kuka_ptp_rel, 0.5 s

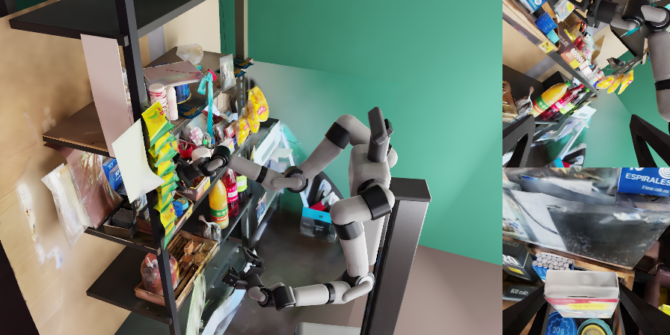R joints -30 -29 9 -81 -22 59 -2, 757 -73 128, 82 2 -57, 2 -100 -1, 54. L joints 21 9 36 -125 39 71 -74, 459 194 36, 53 -83 16, -55 -20 81, 81. Torso joints 707. Base. Camera 279 1336 1197, 10 -82 -56, -99 -12 0

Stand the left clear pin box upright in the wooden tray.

R: PTP_REL {A1 -0.15, A2 0.29, A3 0.00, A4 0.06, A5 0.27, A6 0.00, A7 0.58}
R: GRIP(49.8)
L: GRIP(79.9)
